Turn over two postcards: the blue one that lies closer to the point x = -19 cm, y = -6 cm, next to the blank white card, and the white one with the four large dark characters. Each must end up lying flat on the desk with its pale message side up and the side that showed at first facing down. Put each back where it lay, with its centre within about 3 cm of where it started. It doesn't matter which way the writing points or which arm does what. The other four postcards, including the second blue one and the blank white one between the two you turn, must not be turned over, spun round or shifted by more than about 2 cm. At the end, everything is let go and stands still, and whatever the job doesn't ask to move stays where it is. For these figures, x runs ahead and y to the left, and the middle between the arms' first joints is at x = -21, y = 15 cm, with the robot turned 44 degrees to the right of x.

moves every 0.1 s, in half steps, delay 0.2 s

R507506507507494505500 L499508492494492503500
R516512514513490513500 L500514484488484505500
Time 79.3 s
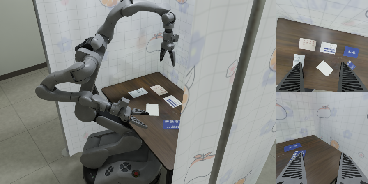C535 R516767553593534489488499401119e358731592 L555733676503600494566493425119e484629659

R522510518514488515500 L498520484487480507490e508488541
R526506519513486513500 L496520484487480509490e507484548
R526506519513486513500 L500514484485480508495
R520500514509490507500e560566459 L501510490488488503500
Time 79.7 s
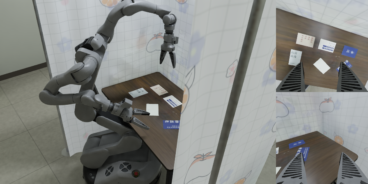C535 R519771555589545500496508400119e366742587 L555736672500599486575491434108e486628663

R522498514509490507500e566560455 L497514488490488505494
R522508514509488511500 L498516482488484505494
R526508515509488511500 L496518482487482507500
R522502514509490507500 L497514486491488507500
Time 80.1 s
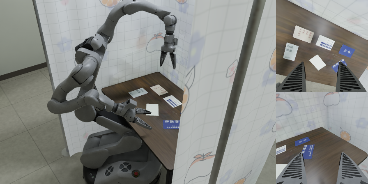C535 R522773559585551510503515401119e380756578 L555738669499597478581488443102e487628668

R522502514509490509500 L497514488491488507493
R524506516509488511500e550506364 L499516486488486505493
R525514507506488515500e545490340 L496518484489484507500
R523514506506488515500e551484354 L500514484488484505500
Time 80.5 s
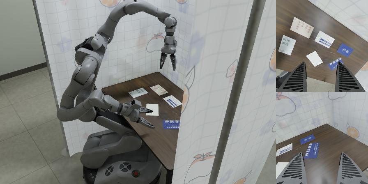C535 R526774564581554521509523403119e395763565 L555741666497595470587488452095e489628670

R526510503506488515500e559480373 L499514486490486505493
R530508499503488514500e561480397 L499514486490486505493
R530508503503488512500 L500514484488486505500
R527508509505490510500 L500514484489486507500
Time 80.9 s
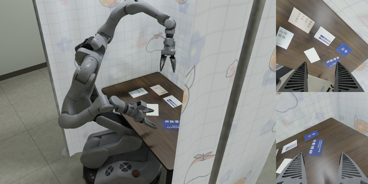C535 R529777567573561531515530406119e403761544 L555744664497593463592488462087e491629673

R521506506503494508500e519466438 L501512488492490505500
R519506508501492508500e514454426 L497512490492490505494
R519512510501492510500 L499510486490488505494
R521510512501490510500 L500512486490488505500
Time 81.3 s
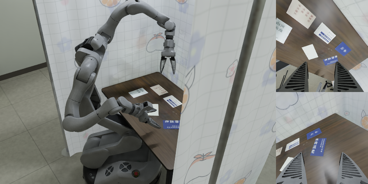C535 R534779570567564538519534408119e411756532 L555746661497590457595489470085e492630675

R527506511501490510500e540448437 L500512486490488505500
R529504509501492510500e537438432 L500512486490488503500
R518502500501496506500 L499508492494492503500
R519502504498496504500 L499508492494492503493
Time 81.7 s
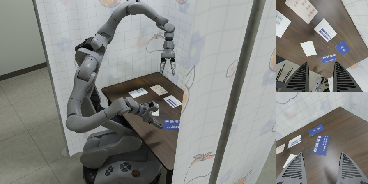C535 R537781573558569543522538410119e418748521 L555748658498587451597490479081e493631677

R520506516501492508500e536450458 L501508490494492503493
R529502511499494508500e545436451 L501510488492490505500
R531502505497494508500 L501510488492490505500
R531500507497494506500 L499512490492490505500
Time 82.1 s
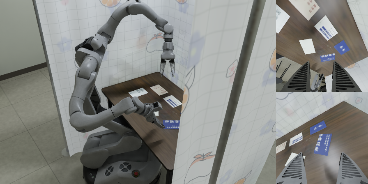C535 R540784577551572547524540412119e425740514 L555749657499585448598491484074e494631679

R537494506499494506500 L501510488492490503500
R535494510497496506500 L501510488492488503493
R537492508494496505500 L501510488492488505493
R535494508494496505500 L501510488492490505500
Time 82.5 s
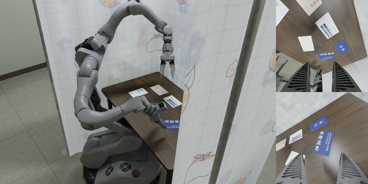C535 R543787580543576548524541412119e436734511 L555751655501582443599493491071e495632680

R534496512495496507500e567488507 L501510488492490503500
R534496514495496507500e567484509 L501510490490490503500
R539488510492496505500 L499510490490490505500
R527488507 L501508492494492503500
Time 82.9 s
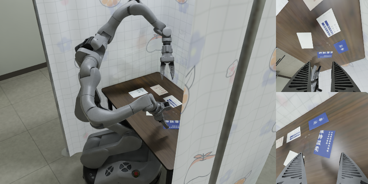C535 R547790583536581546524539411119e448733512 L555753653502579439600496498067e496633682

R525492511494498505500 L501508490494492503494
R518510514491500511500e554482512 L501510488492490505494
R530502517491500509500e560474514 L500512486490488505500
R541492512490502505500 L500512486490486505500
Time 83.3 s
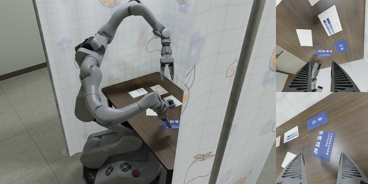C535 R549793585529586542523537410119e458731516 L555754651504576436600498504061e497634684

R538494514490500505500 L500512486490486505500
R530504517489502507500 L500514486490486505493
R526508517485504510500e561466524 L500516484488484505493
R526506517485504510500e561458522 L500516484489484507500
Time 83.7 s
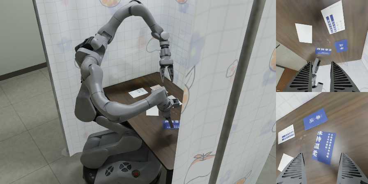C535 R555795587524590535520531407119e469728520 L555757648508572431599502514058e498635686

R541488510488506505500 L500512484488486505500
R531496511489506507500 L500514484488486505493
R519506512487506509500 L500514484488486505493
R519506512487506507500e544448517 L500512484488486505500
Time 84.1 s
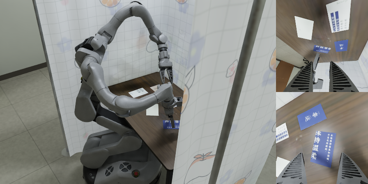C535 R558798589517595526515523404119e479722525 L555759645512567427597508523050e500637689

R527494507488506503500 L500510486490488505500
R527488509492506501500 L501508488492490505500
R515498506492506505500 L501508490492490503493
R512502503492506505500 L501510490492490503493e512514495
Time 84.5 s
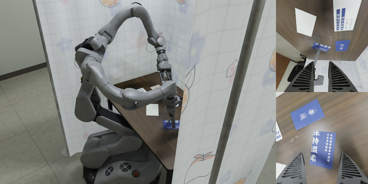C535 R559801591512598517510516402119e487716530 L555761643516563424594513530046e501639691

R514500502492506503500 L501508490492490503500e511514493
R512500503492504503500e524466520 L495510490494494505500
R512500503492504503500e522466520 L499508494494492505500
R515494506494504503500 L501506494494492503500
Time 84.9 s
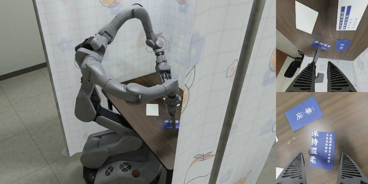C535 R559803591508599511506510401119e491711533 L555763641520560422592516535039e503641692

R511496507496504502500 L501506494496494502500
R504502502494502503500 L501504492496494502500
R502504502e513468511 L501506494496494500500e507510489
R506500501496502500500e513464509 L502506496e509510489
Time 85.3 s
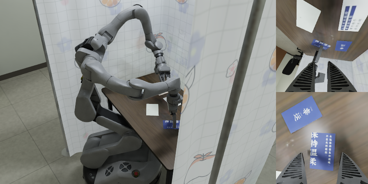C535 R561803592506600507503507400119e494707537 L555764640522558421590519539039e503643692

R515490504498504500500 L498506496498498502500
R509496505498504500500 L498504496496496502500
R502504500496502502500e511474513 L497504494496496502500
R500504500496502502500e512468515 L500504496496496502500
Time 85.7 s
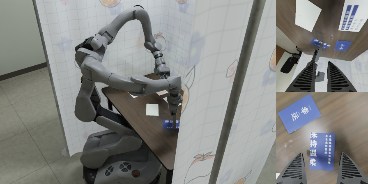C535 R561804592505600505501505400119e497703539 L555765639523556421589520541039e504644692

R515490506498502498500 L502502496
R509496505498504500500 L502504496496496502500e507508487
R502504500496504502500 L502504496496494502500e506508485
R502506498494502503500e512474519 L495506494
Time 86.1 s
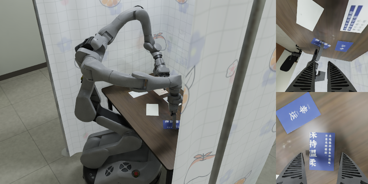C535 R561805592503600503500503400119e498699541 L556765638525554420588522543039e505645692

R500506500e512470521 L498504496498496500500
R515490506498502498500 L502504496
R508494503
hold
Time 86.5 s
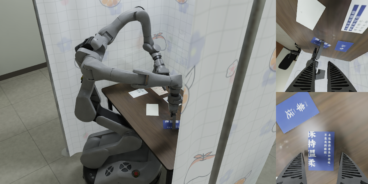C535 R561806592501600501498501400119e500697544 L555766638526554420587524544039e506646691

hold
hold
hold
hold
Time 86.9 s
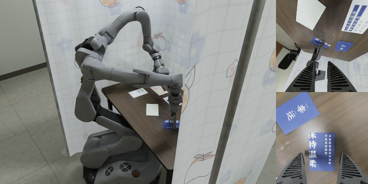C535 R561806592501600500498500400119e500696545 L555766637527554420586524544039e506647691

hold
R498508500
R498514500
R496516502
R496512504
R496512502500500500485e502490504
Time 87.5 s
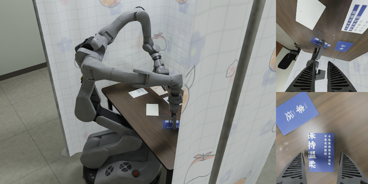C535 R561807592501600500497500400119e500696545 L555766637527554420586524545039e506647691

R496514500500500500485e502490504
R503506508502500500493
R501510508
R496510504
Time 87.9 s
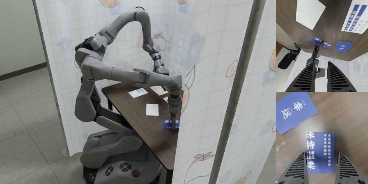C535 R562809591502600499497499400103e500696546 L555766637527554420586524545039e506647691

R492506503
R494504501
R496504500
R498502502
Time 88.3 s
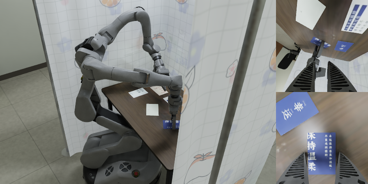C535 R561810592501600500497500400103e501696546 L555766637527554420586524545039e506647691

R496502502
R496502502
R496502500
hold
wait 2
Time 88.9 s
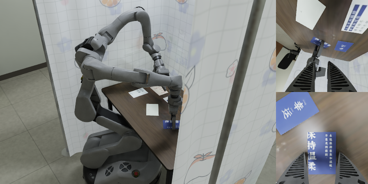C535 R561810592501600500497500400103e500697546 L555766637527554420586524545039e506647691

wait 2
R500502500
R500502500500500500495
R500500500500500500495
R502500500500500500495
R502500500500500500495
R500500500500500500495
R500500502500500500495
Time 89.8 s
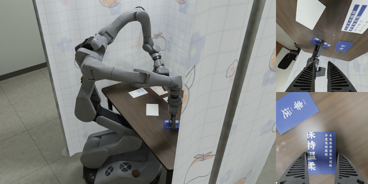C535 R561810592501600500497500400095e500697546 L555766637527554420586524545039e506647691

R500500502500500500495
R500500500500500500495
R500500498500500500495
R500500498500500500495
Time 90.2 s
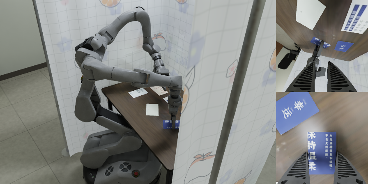C535 R561810592501600500497500400090e500697546 L555766637527554420586524545039e506647691

R500500500500500500495
R500498500500500500495
R500498500500500500495
R500500500500500500495
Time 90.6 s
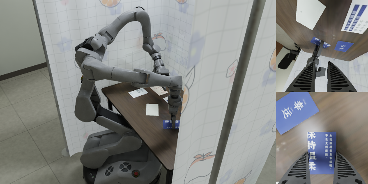C535 R561810592501600500497500400087e500697546 L555766637527554420586524545039e506647691

R500500500500500500508
hold
hold
hold
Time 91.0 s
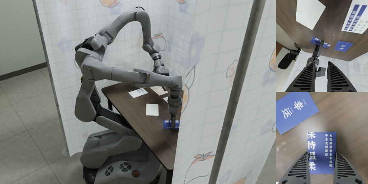C535 R561810592501600500497500400086e500696546 L555766637527554420586524545039e506647691

R500488500
R500476500
R502474500
R504472502
R502468504
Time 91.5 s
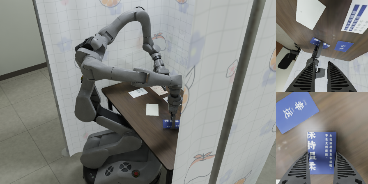C535 R561808592501600500497500400086e500695545 L555766637527554420586524545039e506647691

R503466506
R505464506
R505474506e502472504
R505478506497490488500e494454485
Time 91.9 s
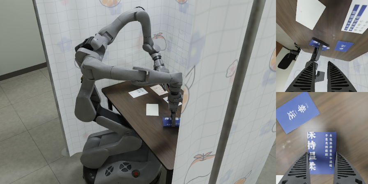C535 R560802592501600500497500400086e500691544 L555766637527554420586524545039e506647691

R507474509493478477500 Le503502488
R509470513493476471500 Le503504488
R507474511495476470500 L494502501
R505476512495476470500
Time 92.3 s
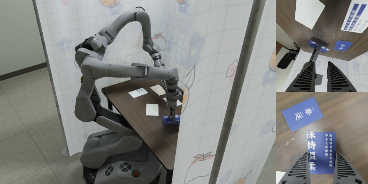C535 R561798594513599496509495401086e498684540 L555766637527553420586523545039e506647690

R505478512493476471500e482456478
R503480514493476471500e484456486
R508476521495476470500
R506480521495476470500
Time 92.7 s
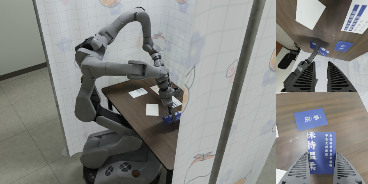C535 R561795595534594495526486404086e495678534 L555766637527554420586524545039e506647689

R503484514493476471500
R502486516493476473500e492476497
R502486518493476473500e496474502
R507480523495474470500
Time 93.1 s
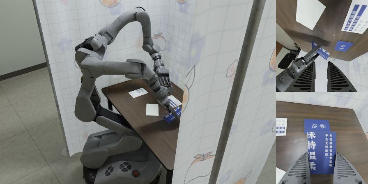C535 R562793598552585498538475411086e493674532 L555766637527554420586524545039e506647689

R502484520495476470500
R500488518493476473500e505494510
R498492520493476473500e510494517
R503486524493474471500
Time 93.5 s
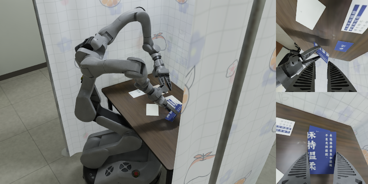C535 R563790601568573505548461421086e492673532 L555766637527554420586524545039e506647689

R498490522493476473500
R496494521493476475500
R501490524496470480500e520464552
R511482523499480486500e504486516
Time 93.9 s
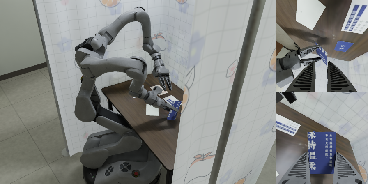C535 R562789604579559515552448433086e494672536 L555766637527554420586524545039e506647689

R509490505500496496500
R506496499
R502498502
R502496502
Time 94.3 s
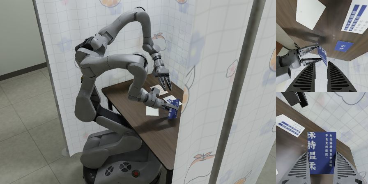C535 R563787607580555522555444438086e496669540 L555766637527554420586524545039e506647690

R502498500
R502498500
hold
R503496508498492496500 L502502502497496506500
R503494514495484492500 L504506502495494511500
R502494516493476491500e487510471 L504508502495492513500
R502494522493470489500e482516460 L504508504495492513500
R504496516491472489500 L506508503493492513500
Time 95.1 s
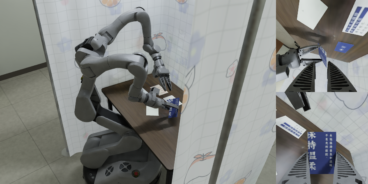C535 R564785611580552530559440446086e495669539 L556767638527553420583530547039e507647691

R502500516491472489500 L508508503493492513500
R502496522491470487500e482512468 L506510503493492513500
R504494522491470489500e477518456 L504508502495492513500
R504500504495484494500 L502506502497496508500
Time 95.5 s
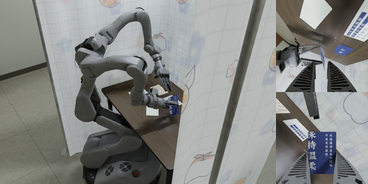C535 R564783617576547544563432463086e493670534 L557769639526552419577539550039e507648694

R504498504497488494500 L504504502497496506500
R499500512495484494500e483516474 L506506501495494509500
R497504508496488496500e478524464 L505508493497496508500e500506518
R501504494 L507510487e501506512
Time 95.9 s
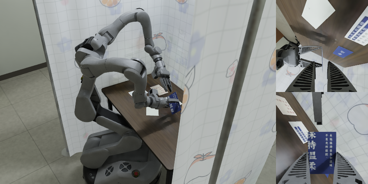C535 R564782620572545552564427474086e490672529 L557770639526551418573545552039e507649696

R499506494 L507510489
R496504502e481524474 L505510489
R496504502e476530466 L505508489
R495508492 L507508489
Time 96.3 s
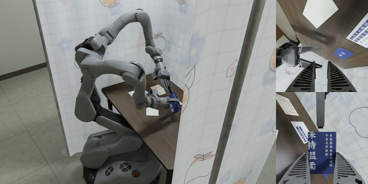C535 R565782620572544553563426476086e487675525 L558772636526551418571547552039e507650697

L507508491
Re479526476 L505508493
Re475530471 L505506493500500500485
R501504494 L505506493500500498485
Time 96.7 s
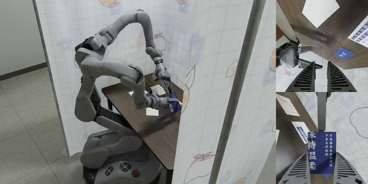C535 R564782620572545553563426476086e485678522 L558773635526551418572547552039e508652696

L506506495500500500493
L505504493
Re480524480 L503504494
Re480524480 L504504496e502502484
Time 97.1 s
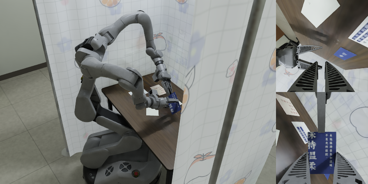C535 R565783619572545553563427476086e483681519 L559774633526551418572547552022e509653695

R499504492 L506504495e502502484
L502502496
L504502496
L503502494
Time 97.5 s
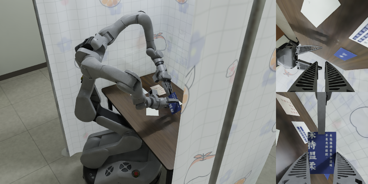C535 R564783619572545553564427476086e481683517 L559775633525551418571547552022e509653694

Re489514489 L503502494
Re489516489 L506502495
R500504496 L506502495
L506502495
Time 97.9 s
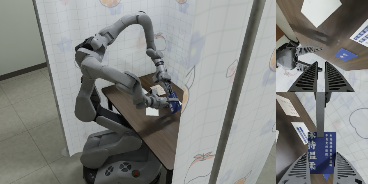C535 R565783619572545553563427476086e480684516 L559775632525551418572547551022e510654693

L508502495
L508502495e502502486
L506502497502498498478e500500486
L500500498502500498478
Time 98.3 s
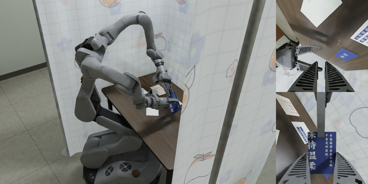C535 R565783619572545553563427476086e479685516 L560775631526551418571547552022e510654692

L500500502500500500493
hold
hold
hold
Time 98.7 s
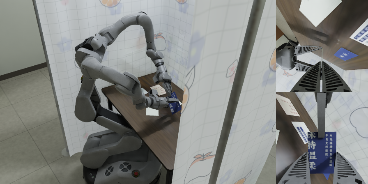C535 R565783619572545553563427476086e479685516 L560775631526551418572547552001e510654691

hold
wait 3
R500502498500500500529 L500500498500500500507
R500502498500500500529
R500500500500500500517
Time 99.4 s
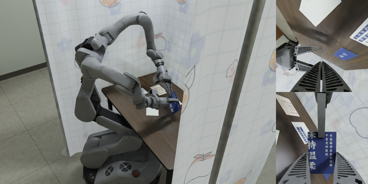C535 R565783619572545553563427476097e479685516 L560775631526551418572547552001e510654691

hold
hold
hold
hold
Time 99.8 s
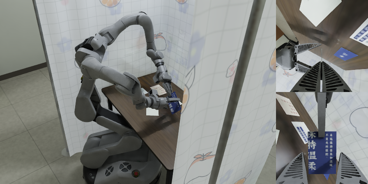C535 R565783619572545553563426476113e479685515 L560775631526551418572547552001e510654691

R494496497
R489494493
R483488490
R480486486
R480484486e467502477 L500498498503506492500
R481484488e463506476 L500494496504510481500
